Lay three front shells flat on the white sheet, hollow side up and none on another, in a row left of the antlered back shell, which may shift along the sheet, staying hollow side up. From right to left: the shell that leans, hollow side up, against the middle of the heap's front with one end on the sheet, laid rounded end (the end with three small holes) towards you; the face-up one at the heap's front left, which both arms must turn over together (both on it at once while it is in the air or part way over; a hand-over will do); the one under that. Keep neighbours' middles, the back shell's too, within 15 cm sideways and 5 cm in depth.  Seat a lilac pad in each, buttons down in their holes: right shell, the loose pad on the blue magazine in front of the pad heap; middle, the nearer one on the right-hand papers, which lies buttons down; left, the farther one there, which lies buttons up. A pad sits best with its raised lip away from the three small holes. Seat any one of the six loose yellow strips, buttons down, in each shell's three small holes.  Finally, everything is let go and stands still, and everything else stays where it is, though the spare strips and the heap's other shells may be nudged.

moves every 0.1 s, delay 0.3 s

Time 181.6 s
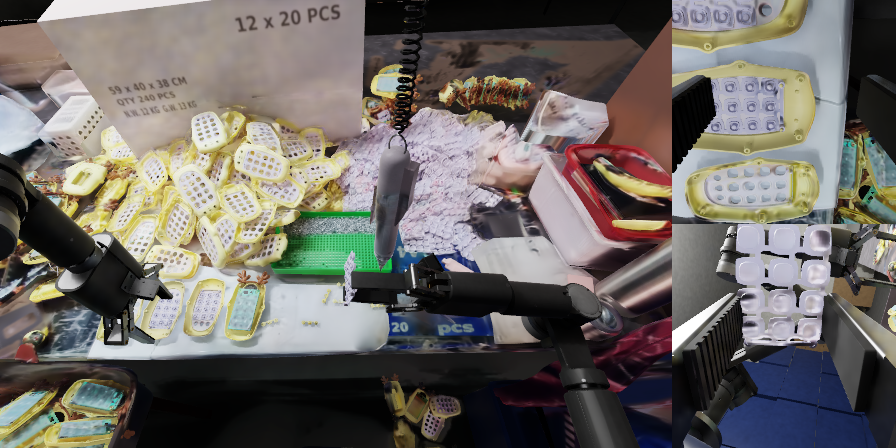C555 R502594292403476502476597505042e582618212 L417637295502600492497492400073e365592253

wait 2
L515500499499501495500e505504499
L555498497498504482500e519513495
L601489495497505465500e536524489
L632469494496505453500e551530482
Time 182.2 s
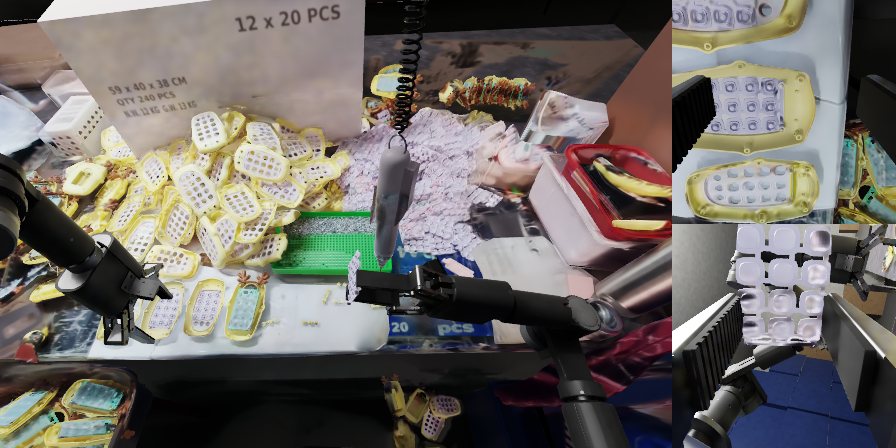C555 R502594292403475503475597504042e580619210 L423637295509599492494492400073e370595251

L638444496497502447500e561531477
L622422503498498445500e564528473
L592415510498494450500e560521472
L559425515497492460500e549514477
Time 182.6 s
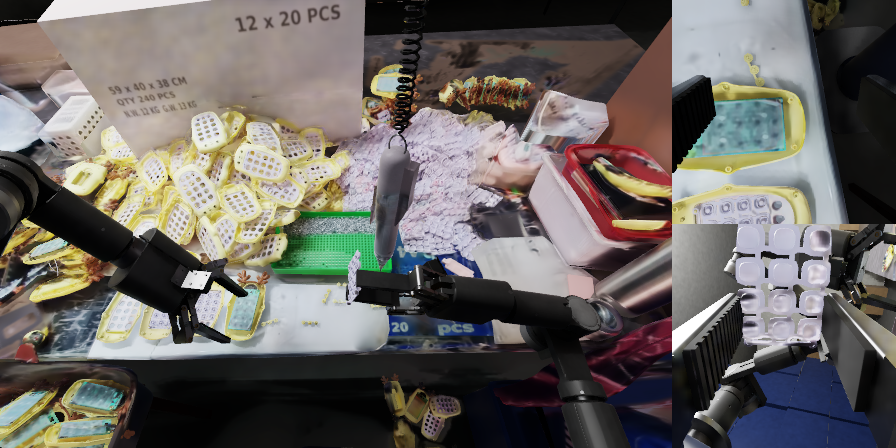C555 R502594292403475503475597504042e580619210 L476618293571568486484496401073e387603244

L530453511498495476500e531507485
L510484504498498491500e513502495
L502497501
hold
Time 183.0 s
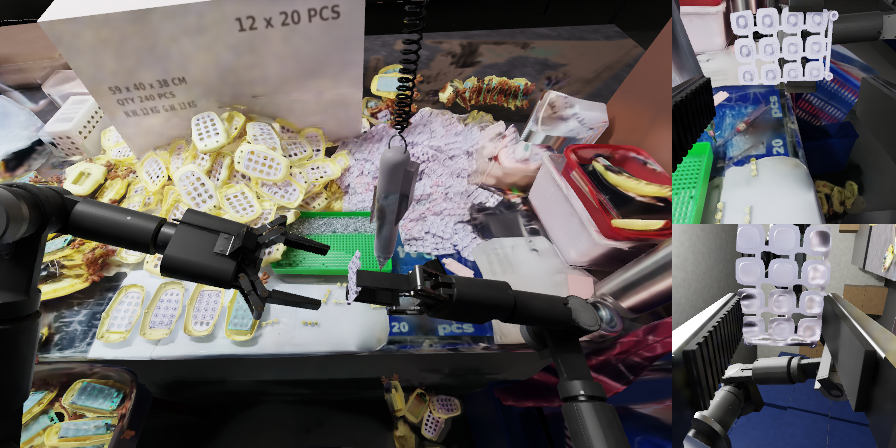C555 R502594292403475503475597504042e580619210 L498593297596527490490499400073e403609237

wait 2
L507503498e504501498
L519507496500499501500e512503493
L522507495e513503492
L512503495e507502495
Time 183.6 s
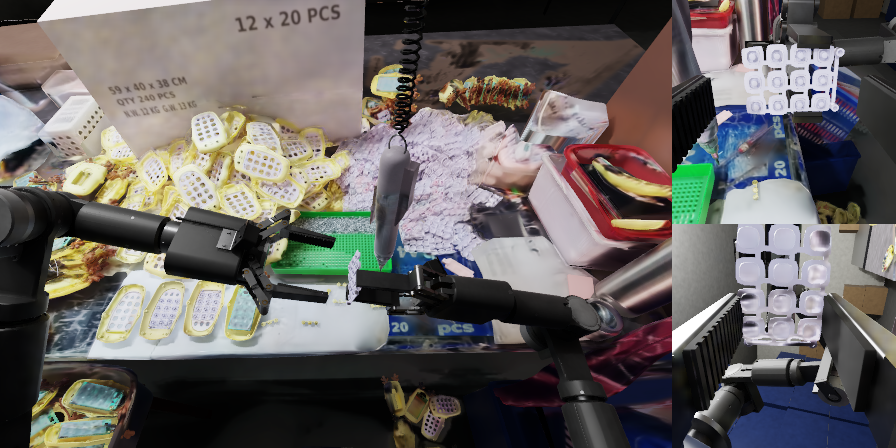C555 R502594292403475503475597504042e580619210 L501593297596526491491499400073e406610235

L503500498
hold
hold
hold
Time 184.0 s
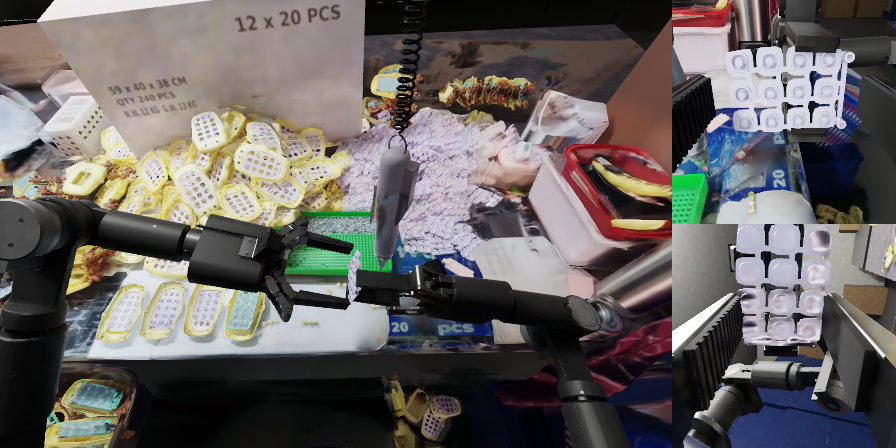C555 R502594292403475503475597504042e580619210 L505595296596526491491499400073e408611233

L500500500500500500495
L500500500500499500495
L500500500500500500495
L500500499500500500494
L500500500500500500494
L500500500500500500494
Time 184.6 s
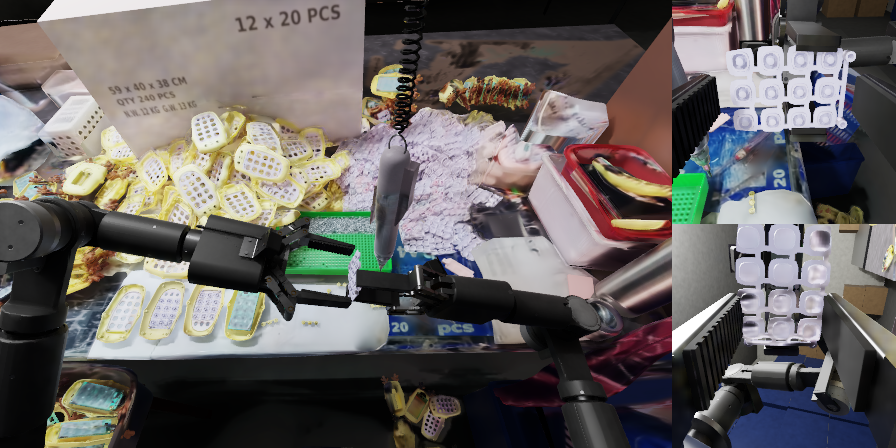C555 R502594292403475503475597504042e580619210 L505595296596526492492498400067e409611233

L499500501500500500494
L500500500500500500494
L500500500500500500494
L500500499500500500494
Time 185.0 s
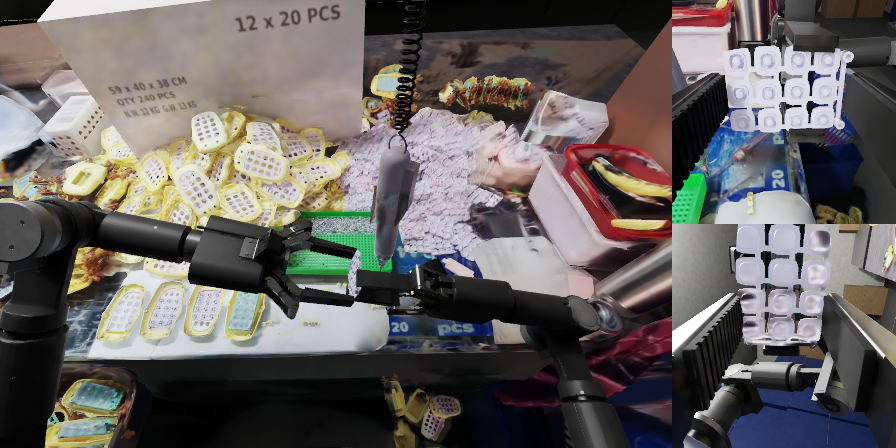C555 R502594293403475503475597505042e580619210 L505595295596526491492498400060e409611233

L500500500500500500495
L500500500500500500495
L500500501500500500507
hold
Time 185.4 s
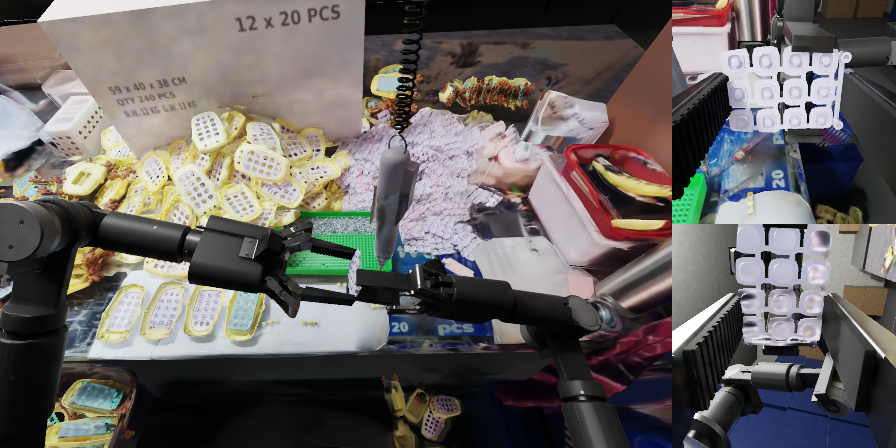C555 R502594293403475503475597505042e580619210 L505595295596526492492498400059e409611233

hold
hold
R500500500500500500533
R500500500500500500533
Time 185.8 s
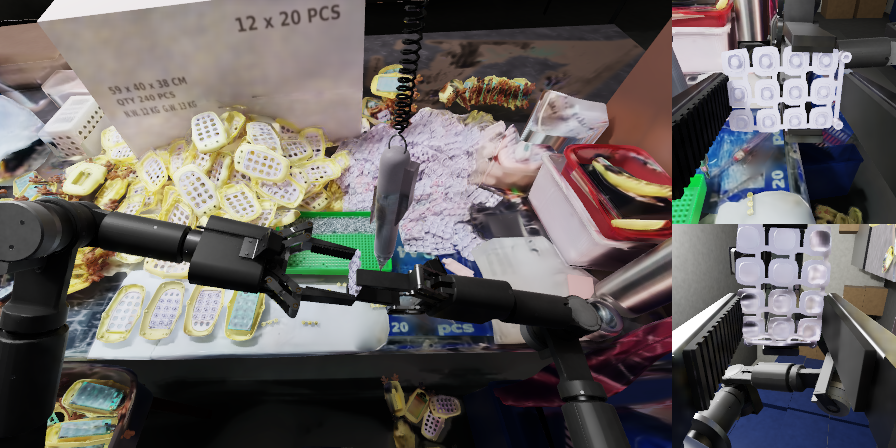C555 R502594293403475503475597505042e580619210 L505595295596526491492498400059e409611233

R500500500500500500525
R500500500500500500508
hold
hold
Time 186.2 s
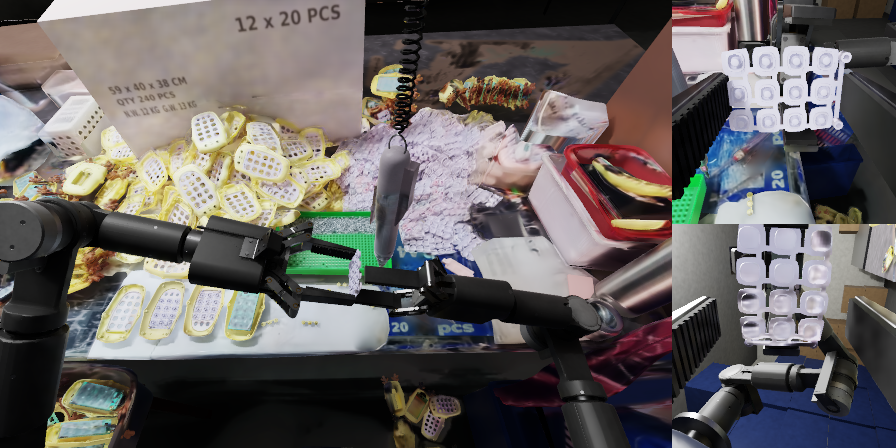C555 R502594293403475503475597504072e581619210 L505595295596526491492498400059e409611233

hold
R519485497
R537469495
R543466495
R543466495
R525481497
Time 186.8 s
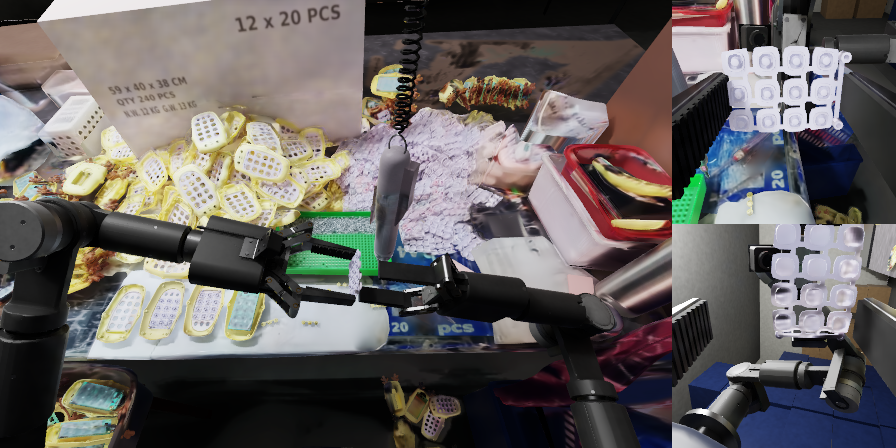C555 R512585291403474503474597504072e585619210 L505595295596526491492498400059e409611233

R506497500
hold
hold
L492511499501500504500e493501501
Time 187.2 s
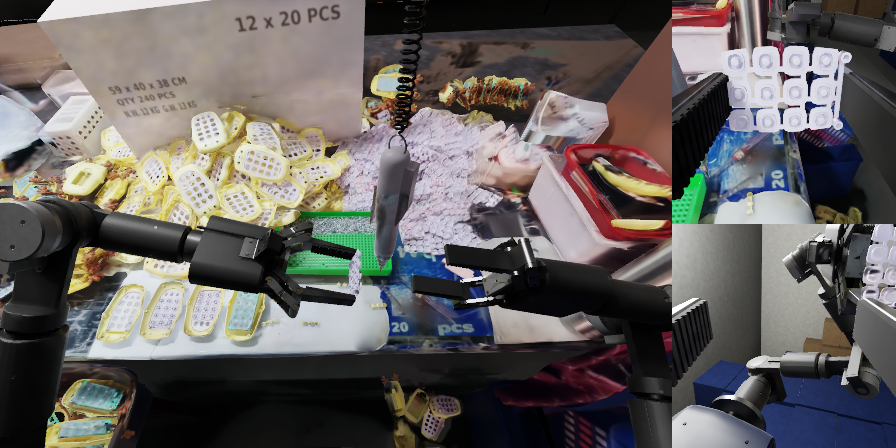C555 R521578290403475503475597505072e590619210 L505595295596526491492498400059e408611233

L470538499502502516500e475499507
L437568500503503530500e453495515
L399584505505503540500e434489518
L363584508504502547500e421481519
L336568511502499551500e417472517
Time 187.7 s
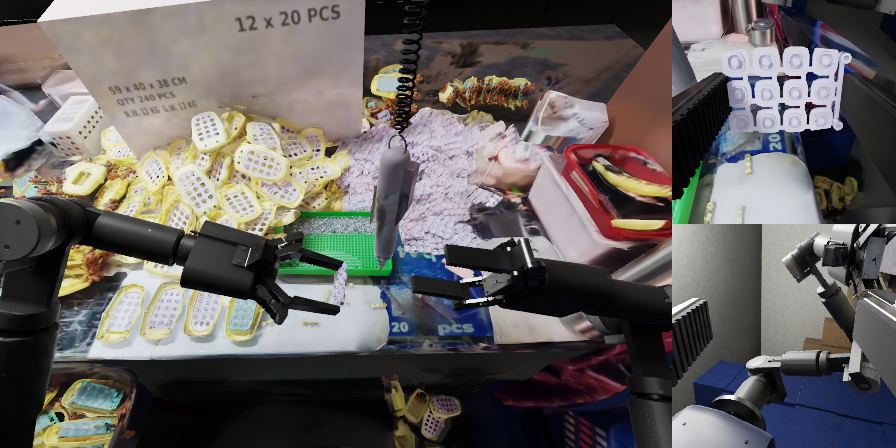C555 R521578290403475503475597505072e590619210 L486616295583555490488499401059e393608237

L400532508501498529500e452481510
L399515506501497527500e455479506
L363511502500496538500e444470506
L371497501500494534500e448469504
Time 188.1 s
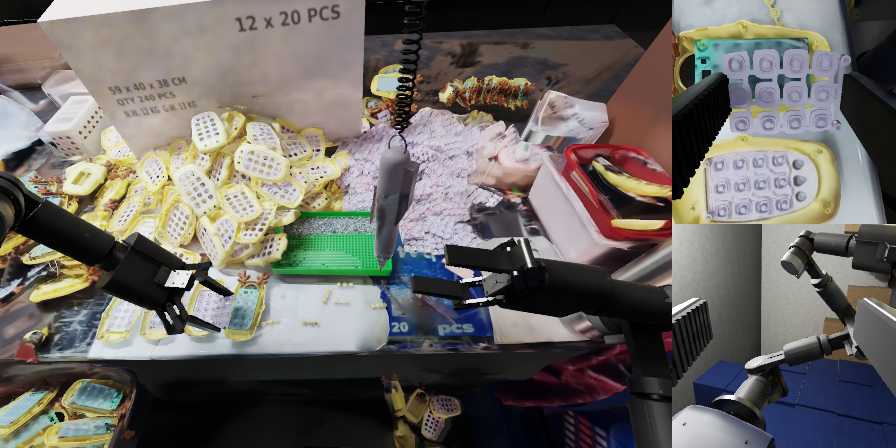C555 R521578290403475503475597505072e590619210 L433639299538592492490496401059e367600244

L421492499500496520500e468479501
L470496500500499508500e487491500
L494499500
L499499500
